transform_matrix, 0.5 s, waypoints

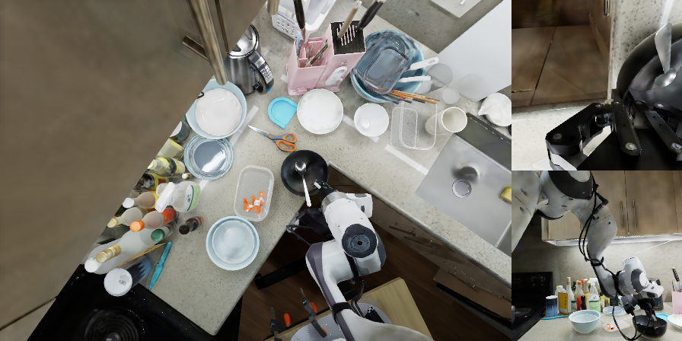R 607 -215 74, 26 -22 -94, 87 47 13, 6. Camera 718 3 861, 5 -3 -100, -44 -90 0
matrix: -0.413 0.874 0.257 0.607 0.857 0.468 -0.215 -0.215 -0.308 0.131 -0.942 0.074; gripper: 0.006

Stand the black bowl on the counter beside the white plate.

matrix: -0.362 0.881 0.304 0.617 0.869 0.437 -0.233 -0.222 -0.338 0.179 -0.924 0.070; gripper: 0.000
